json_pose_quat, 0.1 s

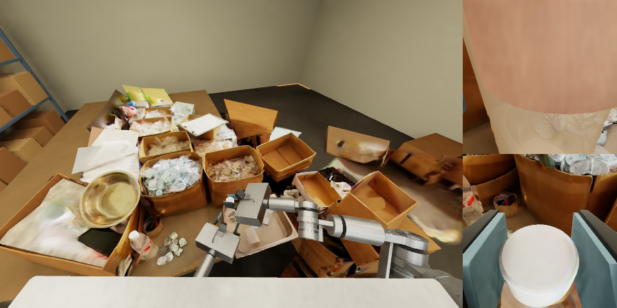R 421 14 338, 35 83 -43, 92 -39 -2, 31. L 409 17 206, 91 -38 -17, -38 -92 0, 81. Base. Camera 72 -1 880, 76 1 -65, 1 -100 -1
{"right": {"position": [0.421, 0.014, 0.338], "rotation": [0.301, -0.709, -0.462, -0.440], "gripper": 0.031}, "left": {"position": [0.409, 0.017, 0.206], "rotation": [0.125, 0.750, -0.149, 0.632], "gripper": 0.081}, "base": [0.000, 0.000, 0.000]}

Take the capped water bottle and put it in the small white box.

{"right": {"position": [0.440, 0.002, 0.343], "rotation": [0.296, -0.711, -0.459, -0.444], "gripper": 0.000}, "left": {"position": [0.408, 0.018, 0.210], "rotation": [0.125, 0.749, -0.146, 0.634], "gripper": 0.082}}
